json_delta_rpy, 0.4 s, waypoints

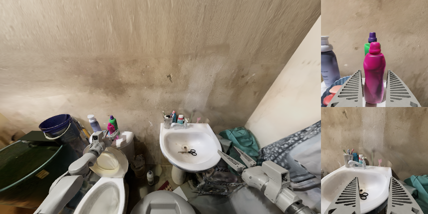R 341 -358 135, 95 19 -26, 19 -98 0, 93. L 571 419 45, 96 3 -26, 3 -100 -1, 76. Base. Camera 50 24 619, 84 0 -54, 0 -100 0

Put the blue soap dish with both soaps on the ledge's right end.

{"right": {"position": {"x": 0.0, "y": 0.1, "z": -0.1}, "grip": 0.79}, "left": {"position": {"x": -44.0, "y": 6.7, "z": 16.4}, "rotation": {"roll": 1.0, "pitch": 0.8, "yaw": 0.1}, "grip": 0.60}, "base": {"forward": -0.2, "left": 0.2, "turn_left": 0.0}}
